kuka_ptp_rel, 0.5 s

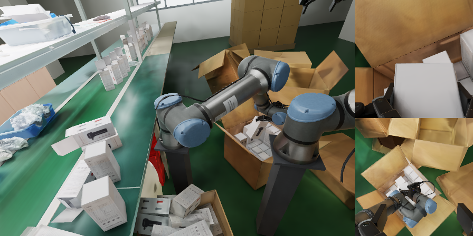R joints -72 -54 -111 -76 82 15, 376 -311 1176, 51 1 -86, 0 -100 -1, 88. L joints -135 -170 -67 -37 138 -67, 546 -219 472, 49 55 -67, 43 -83 -37, 74. Camera -566 5 1314, 76 29 -59, 26 -96 -13

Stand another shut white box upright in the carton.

L: PTP_REL {A1 -0.41, A2 -4.17, A3 5.18, A4 -0.71, A5 -0.37, A6 -0.56}
L: GRIP(74.6)
